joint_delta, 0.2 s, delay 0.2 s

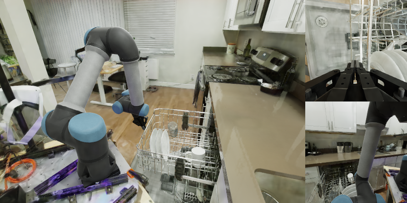R joints -150 -46 124 -172 -113 -10, 404 276 -192, 24 -31 -92, 57 -72 39, 1. Camera -66 -488 463, 52 73 -44, 81 -59 0

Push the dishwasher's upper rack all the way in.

R479503501487502478499
